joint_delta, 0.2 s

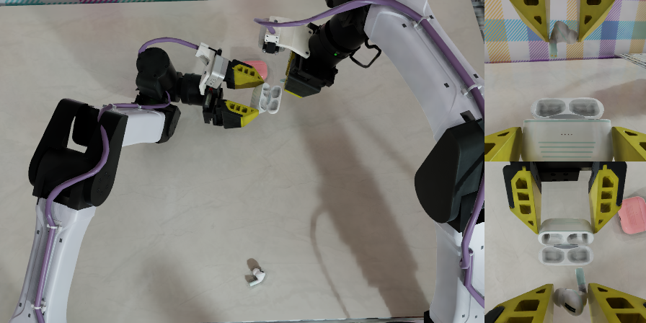R joints 18 125 122 -74 -24 -57, 431 -98 155, 7 46 -88, 98 -21 -3, 23. L joints -21 150 94 68 82 -13, 440 -39 90, -21 -98 3, -98 21 2, 59. Camera -10 -6 795, 42 -1 -91, -4 -100 -1

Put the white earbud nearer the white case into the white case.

R503550580458526527497 L500500500500500500487
